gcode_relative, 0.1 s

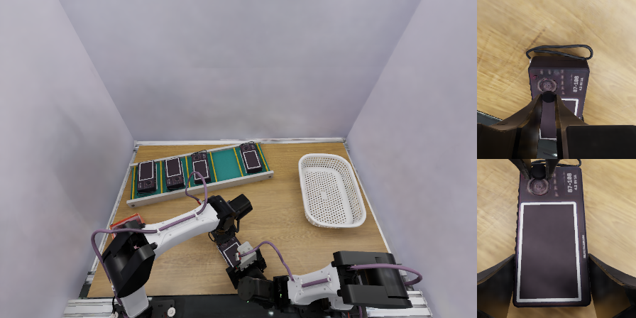R 138 -19 35, 77 46 -45, 52 -85 2, 76. L 210 38 74, 21 14 -97, 53 -85 -1, 14. Camera -66 -8 887, 62 -3 -78, -5 -100 -1

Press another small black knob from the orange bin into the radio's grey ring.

T1 G91 G1 X0.0 Y0.0 Z0.0 A0.0 B0.0 C0.0 S60.5
T2 G91 G1 X0.0 Y0.0 Z0.0 A0.0 B0.0 C0.0 S0.0
